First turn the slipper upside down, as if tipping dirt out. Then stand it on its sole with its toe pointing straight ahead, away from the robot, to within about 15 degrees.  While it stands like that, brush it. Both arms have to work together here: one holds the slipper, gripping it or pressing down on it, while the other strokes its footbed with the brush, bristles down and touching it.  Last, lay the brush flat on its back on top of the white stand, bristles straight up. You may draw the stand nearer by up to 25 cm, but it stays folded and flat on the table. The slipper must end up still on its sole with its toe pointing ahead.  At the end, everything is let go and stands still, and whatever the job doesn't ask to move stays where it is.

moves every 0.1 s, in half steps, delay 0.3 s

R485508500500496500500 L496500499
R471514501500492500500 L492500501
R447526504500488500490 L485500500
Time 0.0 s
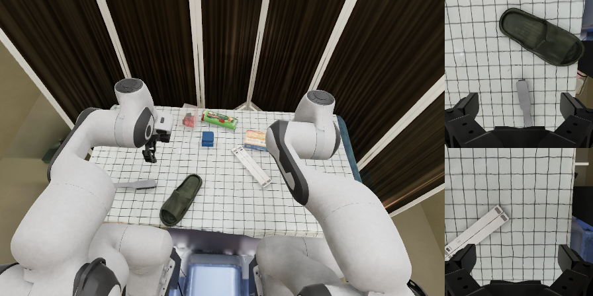C557 R566697364500600501495501400085e558615245 L445696375501600503492503400085e433616254

R439532507500484500490 L481500500
R441532506500486500493 L481500500
R443530506500486500492 L481500500
R441528506500484500492 L483500499
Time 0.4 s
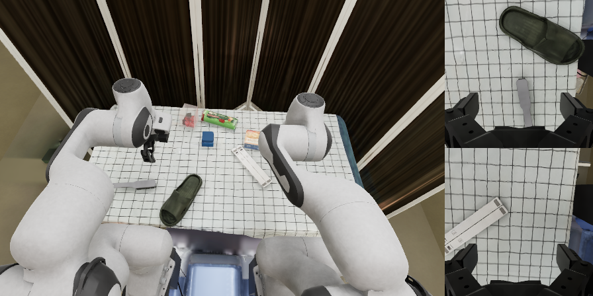C557 R558700364500600500503500400078e559615246 L443696375501600503493503400085e433616254

R433532507500482500494 L481500500
R458524505501490502500 L487500500
R459522505501490502492 L487500500
R449524506500486500492 L485500499
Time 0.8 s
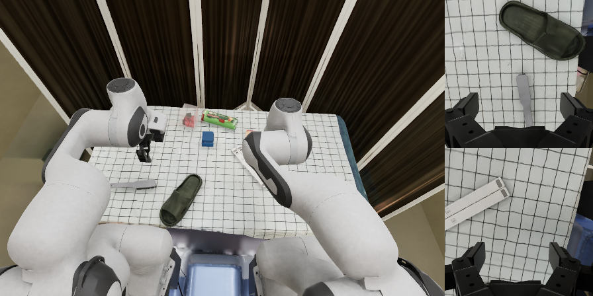C557 R546706365500600500515500401067e561613249 L439696375501600503493504400085e434616254

R428534506500484500495 L479500500
R454524506500492500500 L485500500
R462520506500490500492 L487500500
R449522506500486500492 L485500500
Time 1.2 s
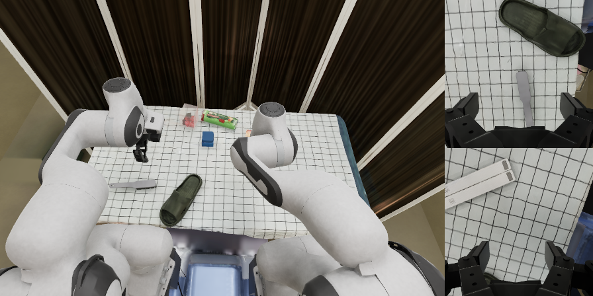C557 R535712366500600500524500403058e561612254 L436696375501600503493504400085e434616254

R428534506500482500492 L479500500
R454524506500490500500 L485500500
R460520506498490501494 L488500502
R449522506501486502494 L486500502
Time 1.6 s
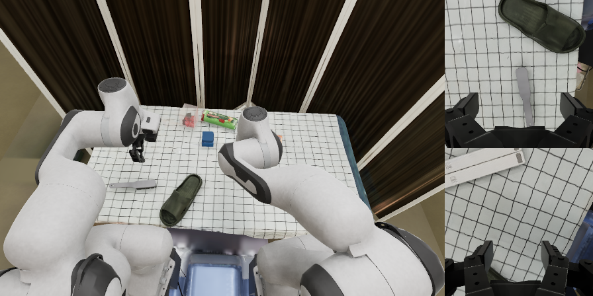C557 R525717366500600500534500406050e560610260 L434696375501600503493504400085e434616254

R428534506501484502494 L480500502
R456526506500490500500 L485500500
R460520506498490501500 L488500502
R450522508500486500500 L486500502
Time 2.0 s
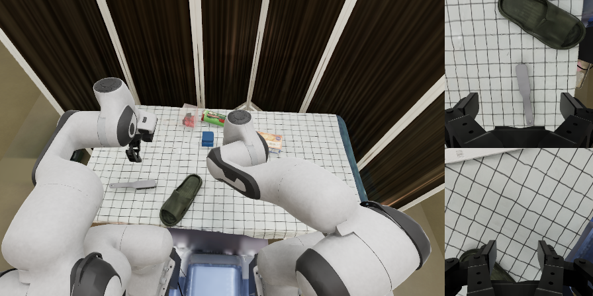C557 R514722367500600500543500410044e558608268 L431696375501600503493504400085e434616254

R430534505500484500500 L480500502
R456526506499490498500 L486500502
R461520508500490500500 L486500502
R452522507502486499500 L484500503
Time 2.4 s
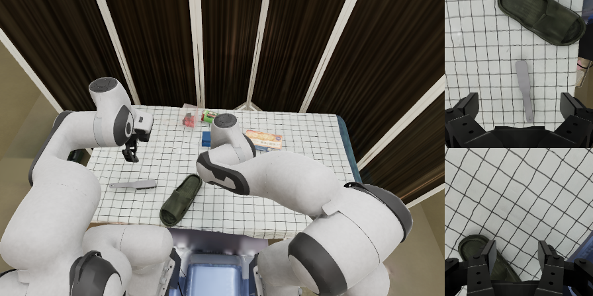C557 R504727368500600500551500414044e555607276 L428696375501600503493504400085e434616254

R430534504500482500500 L480500502
R456526506499490498500 L486500502
R459520511500490500500 L488500502
R451522510502486499500 L484500501
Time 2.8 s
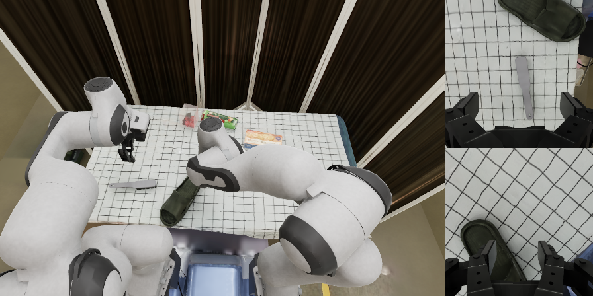C557 R493732368500600500560500420044e552607285 L425696375502600503493504400085e434615254

R430534504500484500500 L480500502
R456526506500490500500 L486500502
R461520508500490500500 L488502502
R452522507500486500500 L484502503
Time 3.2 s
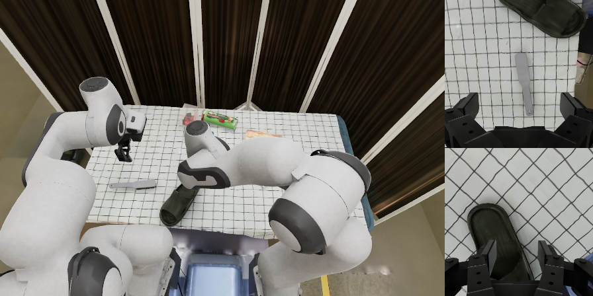C557 R482738369500600500567500426044e548609295 L422696375502600503493504400085e434615255

R428534506500484500500 L478500503
R454526508500490500500 L486500502
R467518508499492498500 L490500501
R468514504499490498500 L490502501
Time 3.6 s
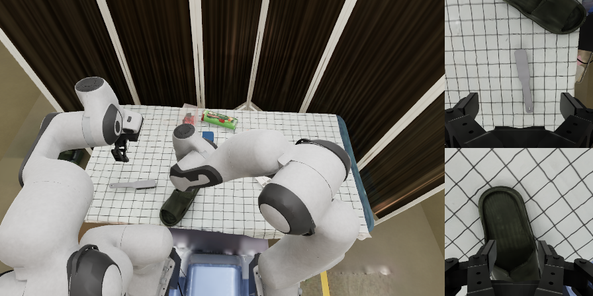C557 R472743370500600500574500433044e543612304 L419696375502600503493504400085e434615255

R457520503500490500500 L486502502
R466520505500492500500 L488500502
R479512507502494499500 L492500502
R484508503 L494500502
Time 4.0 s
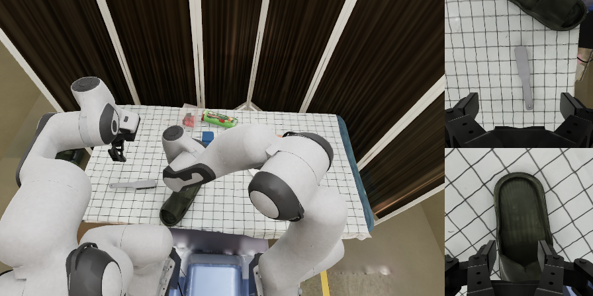C557 R464747371500600499579499439044e539615311 L417696375502600503493504400085e434615256

R486508502500496500500 L494500502
R489508504 L494500502
R487508504500496500500 L494500502
R486508502 L494500500
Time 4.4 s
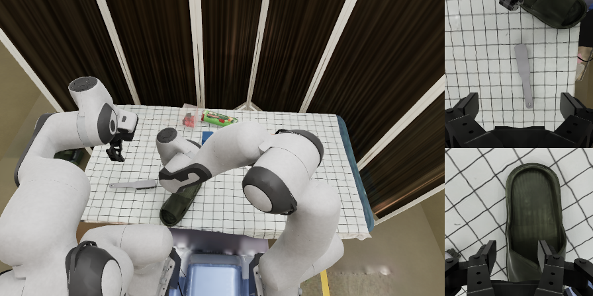C557 R459749371500600500581500442044e537618315 L416696376502600503493504400085e434615256

R486508502499496498500 L494500502
R489506506 L494500502
R496504506 L496502501
hold
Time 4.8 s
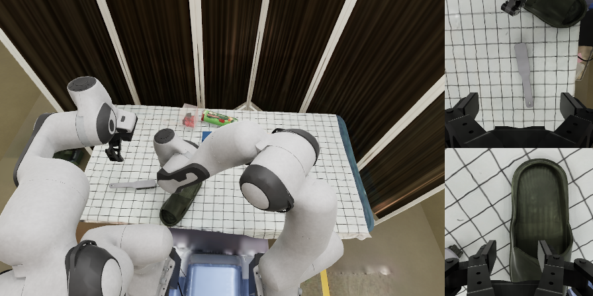C557 R456750371500600500583500444044e535619317 L415696376502600504493504400085e434614256

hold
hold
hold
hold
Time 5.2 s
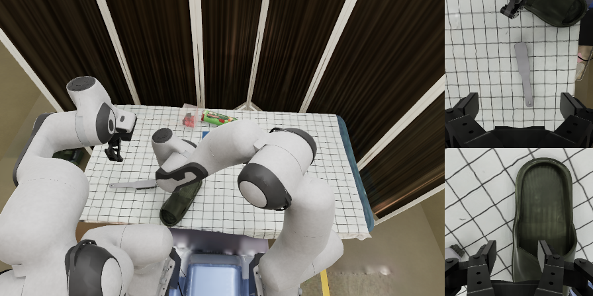C557 R455751371501600499583499445044e534620318 L414696376501600503493503400085e434614256

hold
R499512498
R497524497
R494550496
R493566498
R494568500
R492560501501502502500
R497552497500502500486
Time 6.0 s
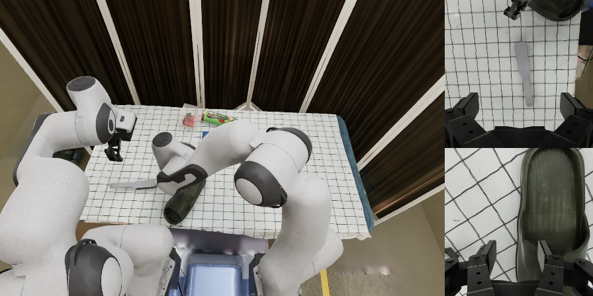C557 R455758370501600499583499445044e533623320 L414696376501600503492503400085e434614256

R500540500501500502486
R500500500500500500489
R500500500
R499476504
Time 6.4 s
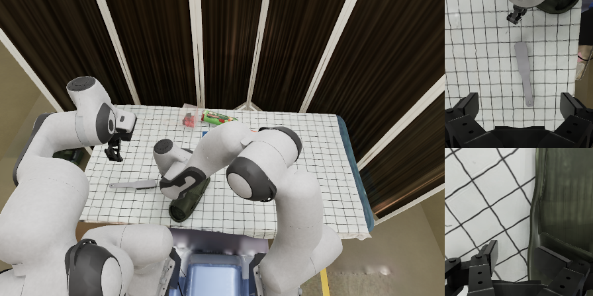C557 R454766371501600500583499444041e529627325 L414696376501600503492503400085e434614256

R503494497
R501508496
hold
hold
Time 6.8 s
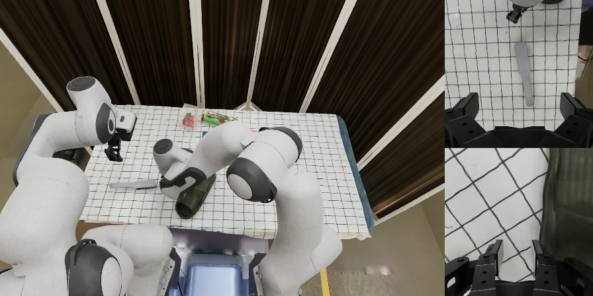C557 R454765371501600500583499444030e529627324 L414696376501600503492503400085e434614256

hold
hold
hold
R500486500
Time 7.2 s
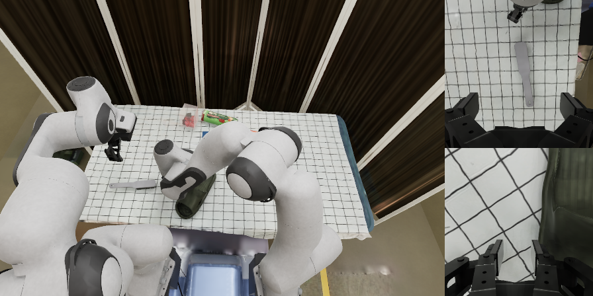C557 R454766371501600500583499444030e529627325 L414696376501600503492503400085e434614256

R500474500
R507450502499500498505
R513438502499500498505
R534444514500500500508
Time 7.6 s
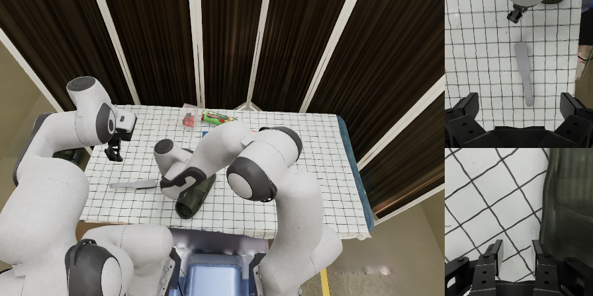C557 R454765371500600500583500444030e530626324 L414696376501600503492503400085e434614256

R547462521498502501505
R539486517
R528496514
R524498509
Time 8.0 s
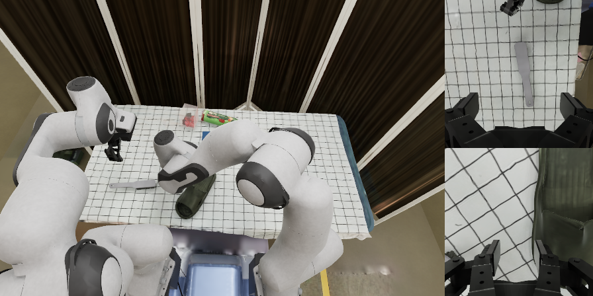C557 R458753373501600500583499444038e534621319 L414696376501600503492503400085e434614256

R532498515
R528498516
R518500509
R512502505
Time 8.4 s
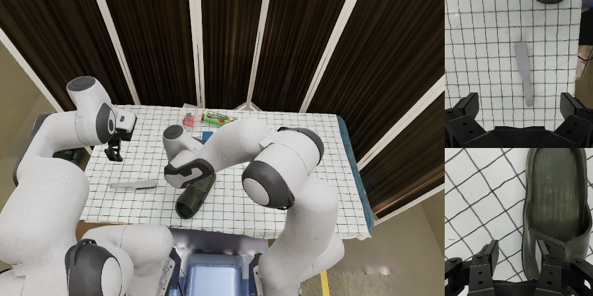C557 R465752376501600499583499444040e538619318 L414696376501600503492503400085e434614256

R512500505
R513500506
R513500508501502502500
R513500508
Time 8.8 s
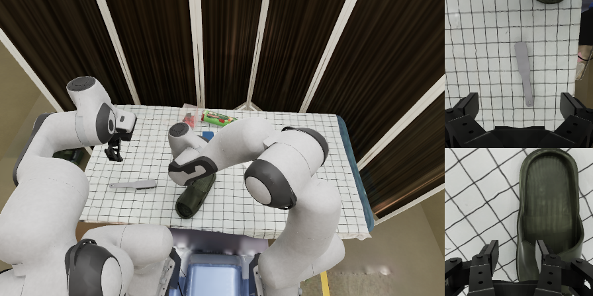C557 R469752378501600499583499444040e539618317 L414696376501600503492503400085e434614256

R510500505
R504500501
hold
hold
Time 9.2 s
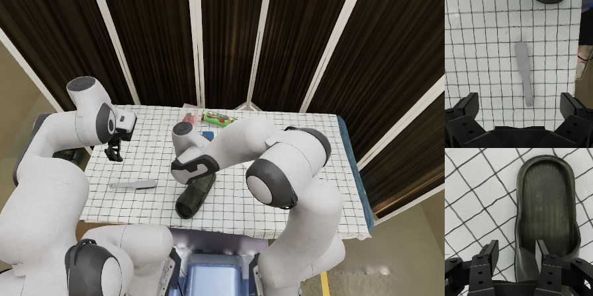C557 R471752380500600499582499443040e540618317 L414696376501600503492503400085e434614256

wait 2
R499514498
R499528498
R497554497
R495570497502498499500
R496550499
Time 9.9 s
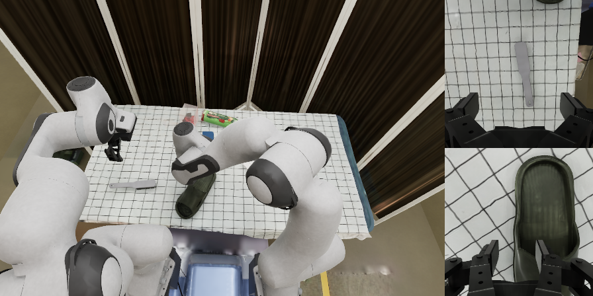C557 R472753379500600499582499443040e540619318 L414696376501600503492503400085e434614256

R496538501
R497534505
R498540501502500499485
R498534501500500500485
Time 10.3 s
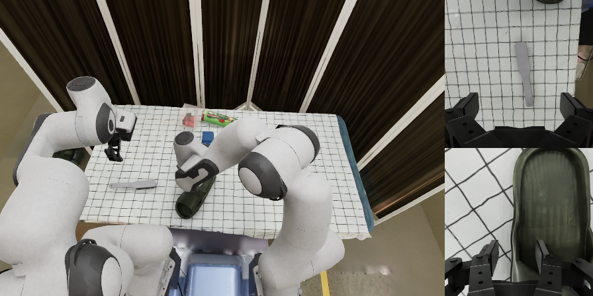C557 R471765378500600499583500444040e537623324 L414696376501600503492503400085e434614256

R500508506502500499463
R499500504502500499473
R501502502500500500475
R500502500500500500483
